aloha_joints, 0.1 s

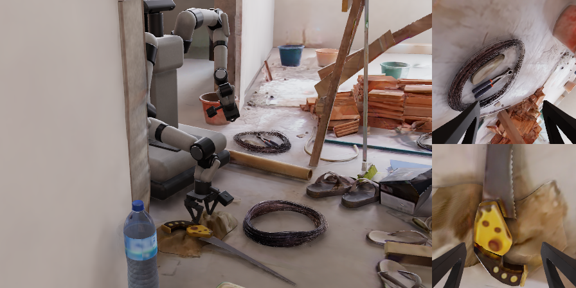R joints -21 28 -10 -72 42 81 8, 440 -335 103, 0 -2 -100, -3 -100 2, 73. L joints -65 89 -116 -128 -61 18 -84, 100 394 219, -30 65 -70, -64 41 65, 62. Camera 1239 -1474 866, -52 79 -34, 84 55 0
[-1.132, 1.556, -2.031, -2.237, -1.066, 0.317, -1.469, 0.69, -0.366, 0.490, -0.179, -1.260, 0.725, 1.422, 0.145, 0.81]

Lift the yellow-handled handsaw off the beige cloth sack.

[-1.132, 1.556, -2.031, -2.237, -1.066, 0.317, -1.469, 0.71, -0.340, 0.430, -0.130, -1.172, 0.782, 1.456, 0.235, 0.82]
